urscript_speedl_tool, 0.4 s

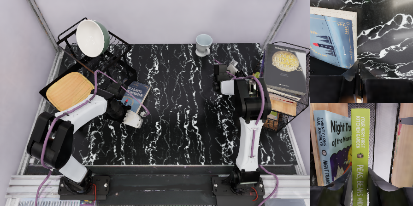R 455 895 597, 96 16 22, 18 -98 -6, 23. L -182 913 465, 16 97 17, -35 22 -91, 0. Camera 975, -1 86 50, 100 1 0

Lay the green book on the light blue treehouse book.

speedl(in_tool([-0.009, -0.019, 0.013, 0.00, 0.00, 0.01]), a=5) # right
rq_move(255) # right
speedl(in_tool([0.000, 0.000, 0.000, 0.00, 0.00, 0.00]), a=5) # left
rq_move(255) # left
